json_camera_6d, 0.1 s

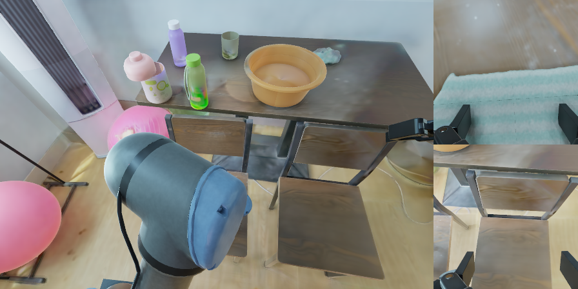R 401 -12 428, 10 14 98, 99 5 -11, 87. L -20 305 911, -31 39 86, 46 -73 50, 88. Camera 923, -4 -58 -81
{"right": {"position": [0.401, -0.012, 0.428], "rotation": [0.065, -0.988, 0.138, 0.993, 0.050, -0.110], "gripper": 0.087}, "left": {"position": [-0.020, 0.305, 0.911], "rotation": [-0.830, -0.555, -0.049, 0.461, -0.733, 0.501], "gripper": 0.088}}

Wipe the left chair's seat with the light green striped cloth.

{"right": {"position": [0.401, -0.012, 0.428], "rotation": [0.065, -0.988, 0.138, 0.993, 0.050, -0.110], "gripper": 0.087}, "left": {"position": [-0.023, 0.294, 0.921], "rotation": [-0.772, -0.635, 0.009, 0.565, -0.681, 0.466], "gripper": 0.088}}
